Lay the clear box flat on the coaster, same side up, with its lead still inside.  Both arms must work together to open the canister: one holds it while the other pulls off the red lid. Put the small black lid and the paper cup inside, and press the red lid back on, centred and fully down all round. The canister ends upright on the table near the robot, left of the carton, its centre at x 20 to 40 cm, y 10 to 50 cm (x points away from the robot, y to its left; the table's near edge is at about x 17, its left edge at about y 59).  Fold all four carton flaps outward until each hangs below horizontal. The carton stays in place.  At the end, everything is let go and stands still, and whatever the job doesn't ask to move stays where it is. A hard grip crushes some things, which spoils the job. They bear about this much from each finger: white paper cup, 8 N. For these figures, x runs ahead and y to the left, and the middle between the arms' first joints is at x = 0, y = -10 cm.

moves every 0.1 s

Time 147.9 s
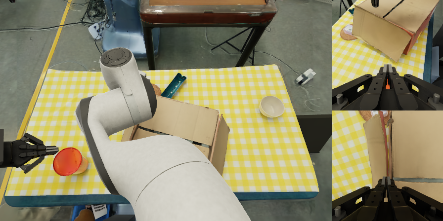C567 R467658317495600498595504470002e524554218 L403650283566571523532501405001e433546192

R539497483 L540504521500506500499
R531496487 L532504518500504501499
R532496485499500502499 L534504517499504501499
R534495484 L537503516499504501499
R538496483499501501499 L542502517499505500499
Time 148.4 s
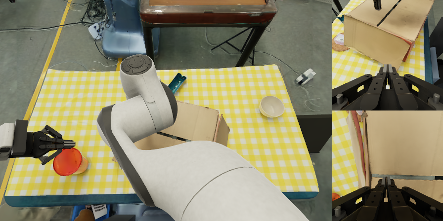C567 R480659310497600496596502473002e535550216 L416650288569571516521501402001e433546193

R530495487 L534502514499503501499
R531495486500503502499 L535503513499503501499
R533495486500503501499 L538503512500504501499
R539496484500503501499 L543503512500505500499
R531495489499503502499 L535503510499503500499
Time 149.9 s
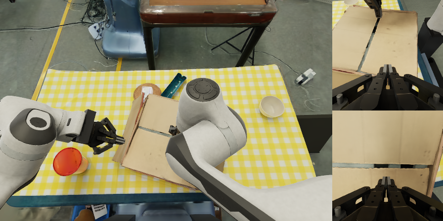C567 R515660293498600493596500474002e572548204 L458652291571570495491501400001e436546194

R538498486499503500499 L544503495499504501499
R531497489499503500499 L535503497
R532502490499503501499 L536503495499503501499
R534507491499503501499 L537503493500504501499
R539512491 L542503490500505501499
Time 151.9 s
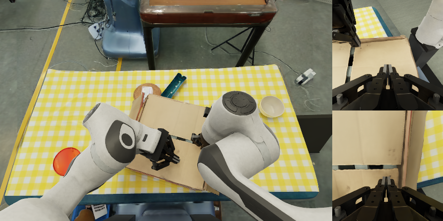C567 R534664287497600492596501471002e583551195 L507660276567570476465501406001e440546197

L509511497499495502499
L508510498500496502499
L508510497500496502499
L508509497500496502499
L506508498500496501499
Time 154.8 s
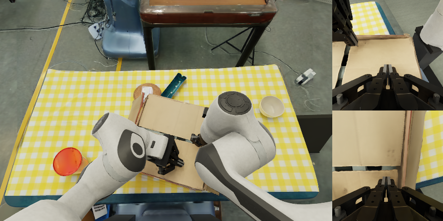C567 R534666287499600491596498471002e581550196 L511666274566572479471499404001e440546199

R499513504 L504515502
R498514503 L505516502500503498499
R498514503 L506517502500503498499
R497514502 L506517503500503498499
R497512501500499503499 L506515503500502498499
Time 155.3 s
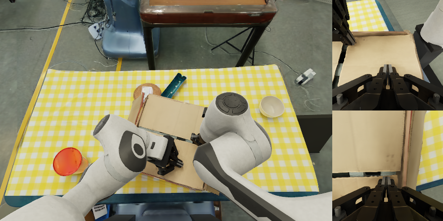C567 R535670289501600491595497470002e578549199 L510668274566572479471499404001e440546201

R496509500500499503499 L506512503500502497499
R496507499500499504499 L506511503500502498499
R496505499501499504499 L506511503500503498499
R496505499501499504499 L506511502500503498499
R496505499501499504499 L506511502500503498499
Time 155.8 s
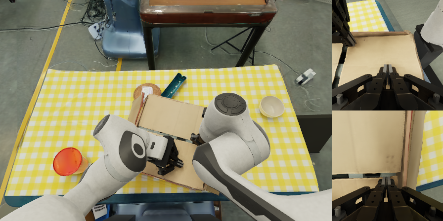C567 R535670289501600491595496470002e577549200 L511668274566572479471500404001e440546201

R496505499500499504499 L506511503
R496505499500499504499 L506511503
R496505499500500504499 L506511503
R496505499500500504499 L506511503
R496505499501500504499 L506511503
R496505499501499504499 L506511503
R496505499501499503499 L506511503
R496505501501499503499 L505511502
R497504503501500503499 L505511501
R498504505501500503499 L505511501
R498503507501500503499 L505511500
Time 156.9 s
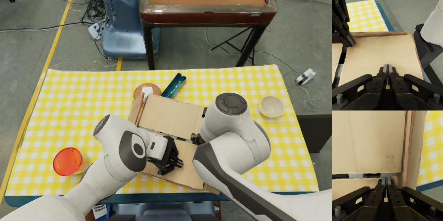C567 R535670289500600491595497470002e578549200 L511668274566572479470500405001e440546201

R499503509501499503499 L505511500
R500502511501499503499 L504511499
R501502510 L504511498
R501501510 L504511498
R501501510 L504511498
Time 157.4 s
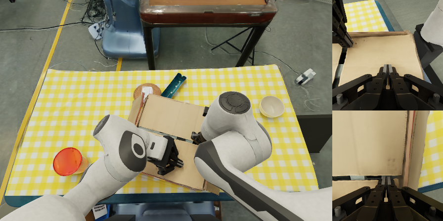C567 R535670290498600492596500471002e578549200 L511668274566572479470500405001e440546201

R501501510 L504511498
R501501510 L504511498
R501501510 L504511498
R501498510 L504511498
R501495510 L504511498
R501493510 L504511498
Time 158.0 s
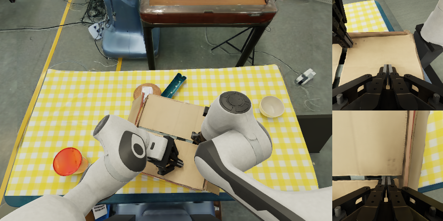C567 R535670290498600492596500471002e578549200 L511668274567572479470501405001e440546201

R502490511 L504511498
R502485511 L504511498
R502480511 L504511498
R502470511 L503511498
R501462511 L503511497
R503452515 L503511497
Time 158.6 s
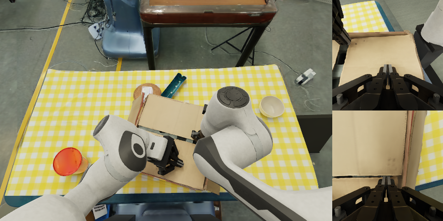C567 R535666291500599489596497472002e578549200 L511668274567571480470501405001e440547201

R504446519504501502499 L503511497
R506443525507502502499 L503511497
R508443529511502501499 L503511497
R510447534514502500499 L502511496
R512451538516502498499 L502511496
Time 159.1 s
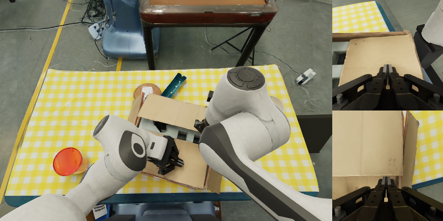C567 R536652295499600493596499472002e581550195 L511668274567571480470501405001e440547202

R515458545519501496499 L502511496
R517465551520501494499 L502511496
R515477539516502494499 L502511496
R514485536513502494499 L502511496
R513490539512503493499 L502511496
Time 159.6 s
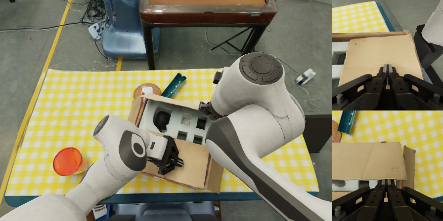C567 R539641310501599513596503473002e582550194 L511668274567571480470501404001e440547202

R512492537511503493499 L502511496
R513494542508503494499 L502511496
R514496546506503495499 L502511496
R514497546505502495499 L502511496
R512501548503501496499 L502511496
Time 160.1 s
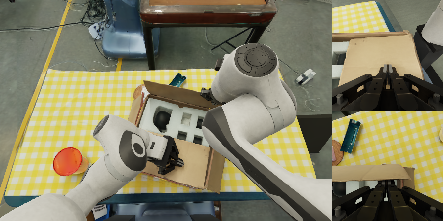C567 R541639324506597524596502471002e574548199 L511668274567571480470501405001e440547202

R509506549 L502511496
R506506541 L502511496
R506513541 L502504496
R504519540 L502496496
R503516532 L502495496
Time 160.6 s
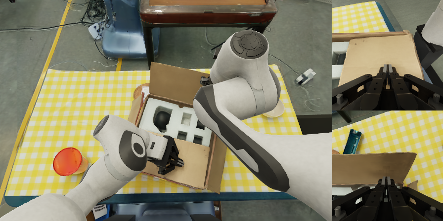C567 R543643338506597525596502471002e560547211 L511668274567571480470501405001e440547202

R504522531 L502488496
R502525529 L502483496
R501525526 L501480497
R503524523 L499481499
R503522519 L497483500
